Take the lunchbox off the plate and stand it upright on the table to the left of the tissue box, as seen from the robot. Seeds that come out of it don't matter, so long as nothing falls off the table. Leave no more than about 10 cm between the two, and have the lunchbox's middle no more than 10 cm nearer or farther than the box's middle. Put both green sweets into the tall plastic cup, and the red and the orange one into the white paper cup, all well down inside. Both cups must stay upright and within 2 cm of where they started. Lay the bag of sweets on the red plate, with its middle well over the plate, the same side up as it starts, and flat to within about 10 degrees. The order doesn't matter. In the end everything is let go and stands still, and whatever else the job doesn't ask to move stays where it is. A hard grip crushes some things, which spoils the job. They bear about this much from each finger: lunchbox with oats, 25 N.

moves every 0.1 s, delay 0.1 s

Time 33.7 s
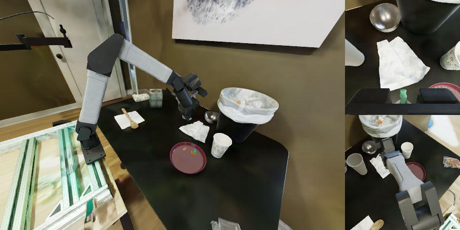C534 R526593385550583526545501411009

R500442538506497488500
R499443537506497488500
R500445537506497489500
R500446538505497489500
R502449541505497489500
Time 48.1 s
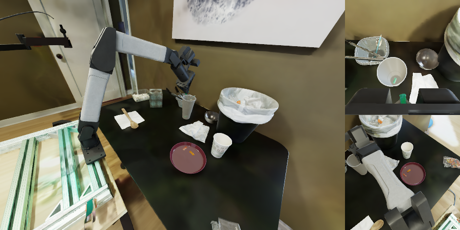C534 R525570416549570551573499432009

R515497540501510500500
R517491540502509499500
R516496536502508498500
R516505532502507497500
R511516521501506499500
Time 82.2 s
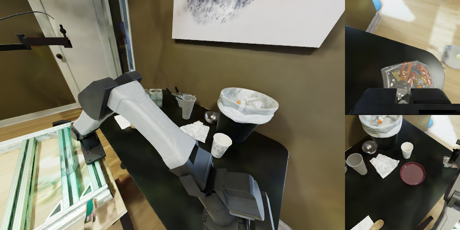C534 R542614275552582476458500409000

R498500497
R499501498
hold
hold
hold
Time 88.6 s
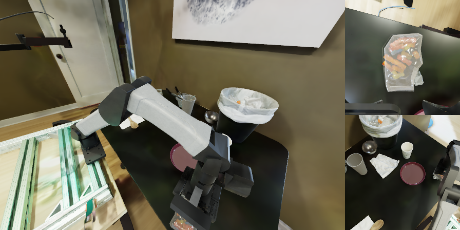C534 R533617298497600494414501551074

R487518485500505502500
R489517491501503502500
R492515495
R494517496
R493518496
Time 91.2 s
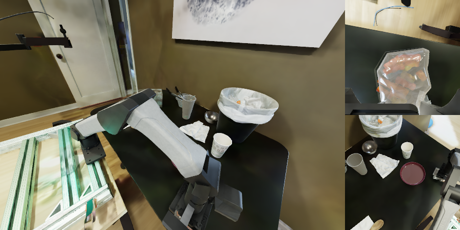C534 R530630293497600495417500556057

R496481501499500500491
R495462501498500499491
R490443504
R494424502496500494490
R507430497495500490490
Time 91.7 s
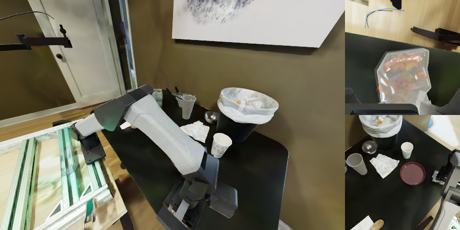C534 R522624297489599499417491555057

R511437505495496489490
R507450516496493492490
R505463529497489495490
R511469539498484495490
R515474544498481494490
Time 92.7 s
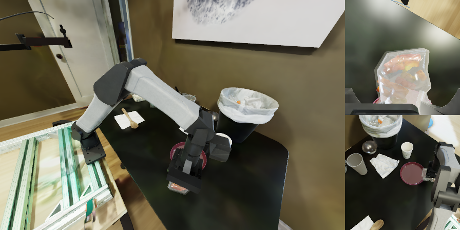C534 R523613323490599495404492527057

R521476541499482491490
R521477542499482491490
R522478542499482491490
R524479543499482491490
R523485540500482491490
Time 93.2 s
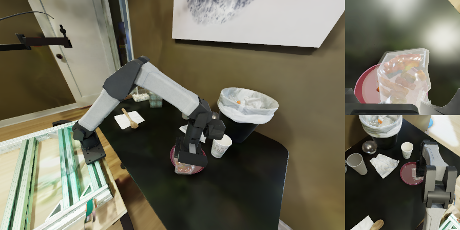C534 R525612341494600494400494505057

R520495537500482493490
R514509526500488496490
R512518517500493497490
R510519508500496496490
R508518504500497497490
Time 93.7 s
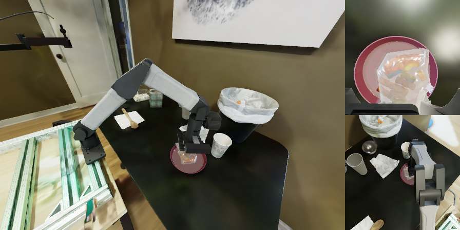C534 R528616351497600494400497492057

R504515504
R504514504
R505510503
R506508504500498497490
R506506504500498497490
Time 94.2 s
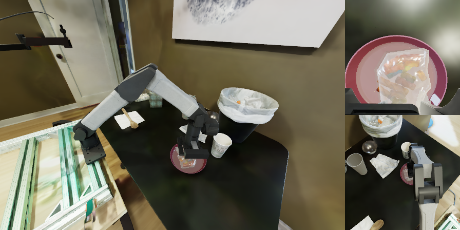C534 R527624351497600494400497491057

R506506504
R506506504
R506506504
R506504504
R506501504
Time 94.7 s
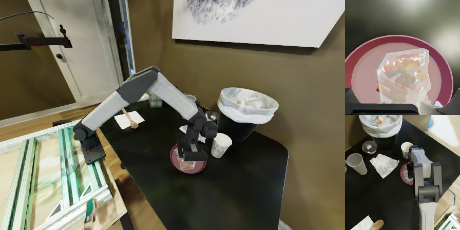C534 R527627351497600494400497491057

R507498504
R506497504
R507497503
R506497503
R505497502
R505497501
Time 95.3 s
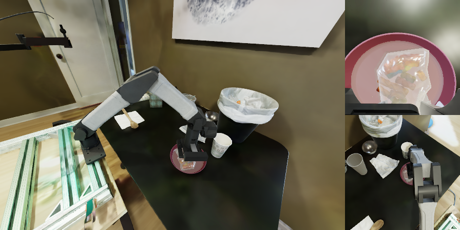C534 R528628352498600494401498490057

R505497501
R505498500
R505497500
R504498500
R503498500
hold
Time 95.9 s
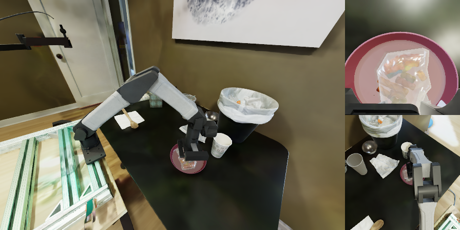C534 R529627352499600494401499489057

hold
hold
hold
hold
R500499500500500500514
R500499500500500500507
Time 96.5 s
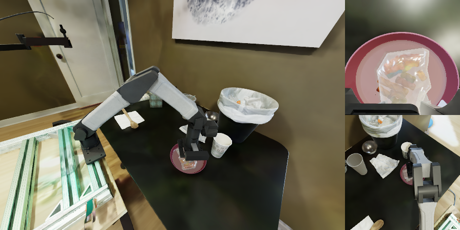C534 R529627352500600494401499489058

R502493500500500499515
R504487500500500498505
R506467501500500497508
R508449500500500495500
R494438499500500496500
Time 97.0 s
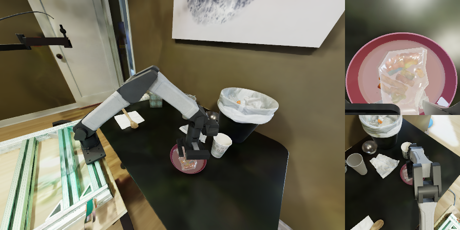C534 R529625352498600493401498489074

R480431498500500496500
R469432497500500497500
R460442496
R470466496
R481483497
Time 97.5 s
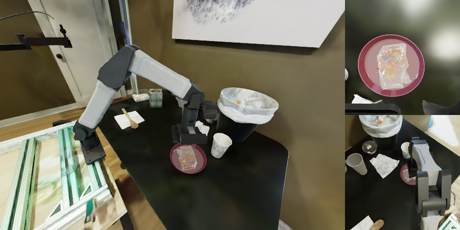C534 R521603351500600493401499489074

R490494497
R490496497
R492495497
R492495497
R495493498
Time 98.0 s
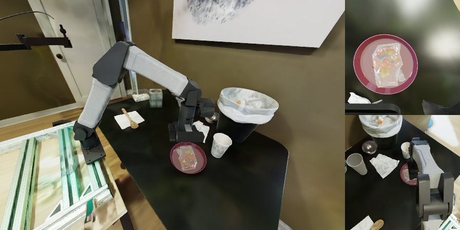C534 R517602351498600493401497489074

R498492499
R499494500
R499499500
R498502500
R498502500
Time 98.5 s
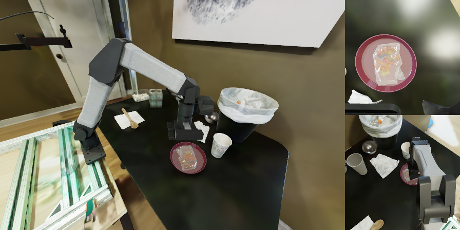C534 R517599351500600493401499489074

hold
hold
hold
hold
hold
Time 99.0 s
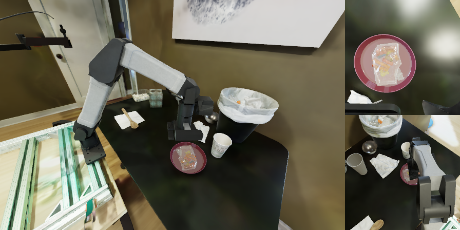C534 R517600351500600493401499489074

hold
hold
hold
hold
hold
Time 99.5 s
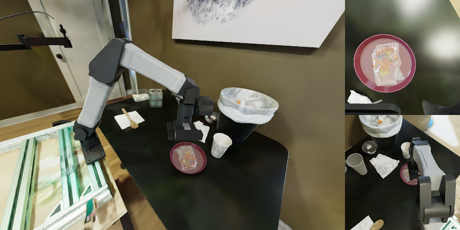C534 R517600351500600493401499489074

hold
hold
hold
hold
hold
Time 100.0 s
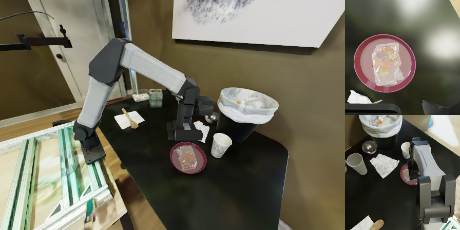C534 R517600351500600493401499489074

done
